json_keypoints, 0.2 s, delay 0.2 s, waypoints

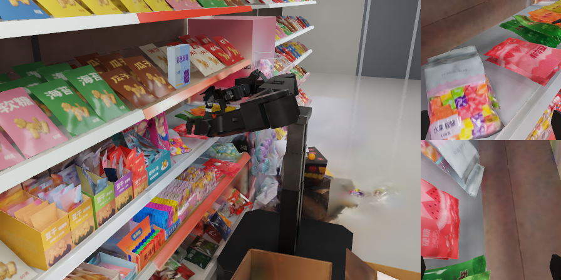R 347 -2 148, 69 69 -22, 37 -7 93, 99. L 247 307 139, 71 -67 -22, -70 -69 -18, 99. Camera -393 1723 644, 36 -87 -34, -92 -38 0
{"right": {"points": [264.7, -84.4, 174.7, 325.2, 2.5, 92.6, 369.6, -5.9, 203.1]}, "left": {"points": [161.4, 387.2, 165.0, 205.3, 266.1, 128.0, 288.8, 348.5, 149.4]}}

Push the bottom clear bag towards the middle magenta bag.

{"done": true}
